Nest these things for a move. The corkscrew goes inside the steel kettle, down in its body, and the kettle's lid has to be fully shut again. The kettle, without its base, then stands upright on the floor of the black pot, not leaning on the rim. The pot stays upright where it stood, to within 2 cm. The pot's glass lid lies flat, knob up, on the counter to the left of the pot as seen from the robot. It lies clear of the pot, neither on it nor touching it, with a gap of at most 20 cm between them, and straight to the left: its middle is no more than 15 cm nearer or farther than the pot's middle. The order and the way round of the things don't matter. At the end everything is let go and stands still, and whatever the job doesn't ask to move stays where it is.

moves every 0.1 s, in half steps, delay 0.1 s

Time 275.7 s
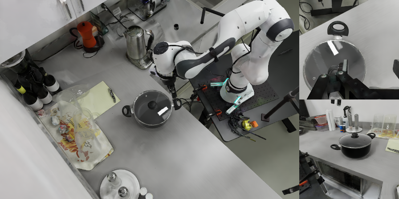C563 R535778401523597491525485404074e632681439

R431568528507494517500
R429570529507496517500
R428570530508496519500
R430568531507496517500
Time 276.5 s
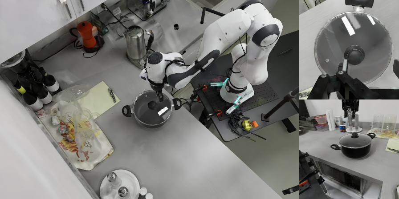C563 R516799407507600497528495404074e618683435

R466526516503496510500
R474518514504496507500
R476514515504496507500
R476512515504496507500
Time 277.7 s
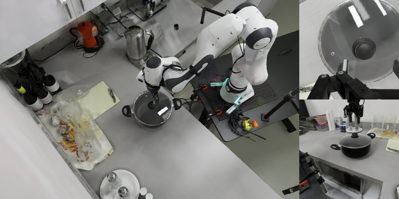C563 R510807409502600499529499404074e612685433

R487498509
R489498508
R491500505
R495500503
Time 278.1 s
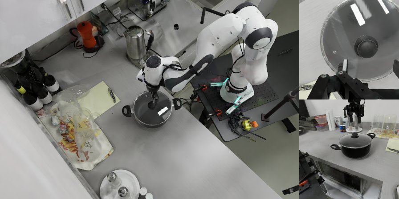C563 R509806410500600500529500404074e612685433

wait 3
R498516496
R502532495
R502556492
R506572490
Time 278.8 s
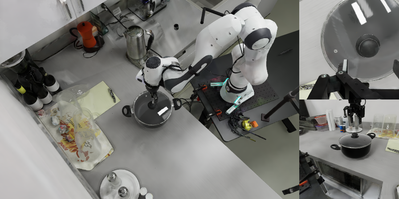C563 R508808410500600500529501404074e610686432

R508560489
R509556488
R511548487
R513542486
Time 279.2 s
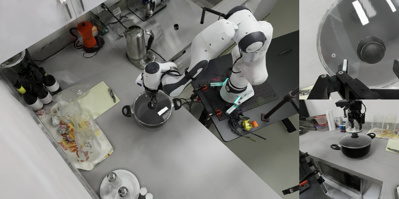C563 R507818410500600501530501405074e605688431

R514530488
R514526488
R512522489
R514522488
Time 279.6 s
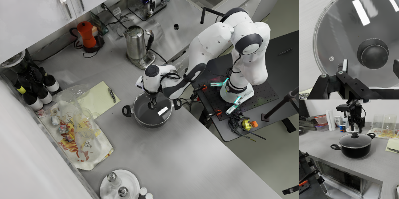C563 R507823410500600502530502405074e602690429

R514522488
R515516490
R515516490
R515516490
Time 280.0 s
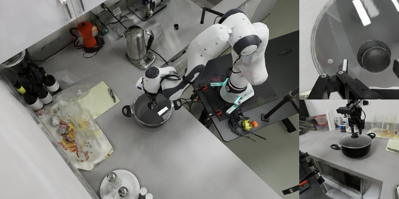C563 R507825410500600502530502405074e600691429

R515516490
R515512490
R514508488
R514502488
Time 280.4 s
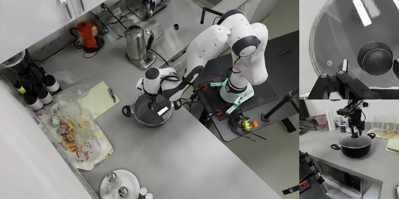C563 R507827410500600502530502405074e599691428

R514500488
R512500489
R512500489
R513500491
R511498494
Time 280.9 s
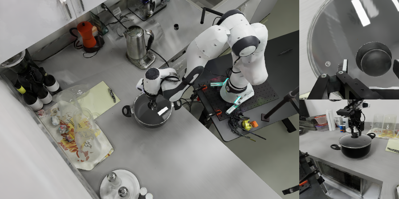C563 R507828409500600501530501405074e599691428

R508496498
R506494499
R504492500
R503494501
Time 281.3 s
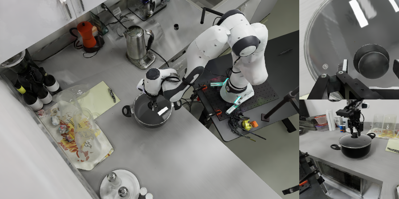C563 R509828408500600500529500404074e599691428

R503496501
hold
hold
hold
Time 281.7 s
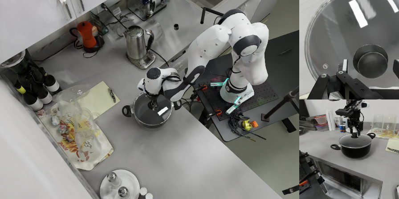C563 R509827408500600500529500404074e600691429

hold
R498500501500500500460
R498500501500500500460
R498500501500500500460
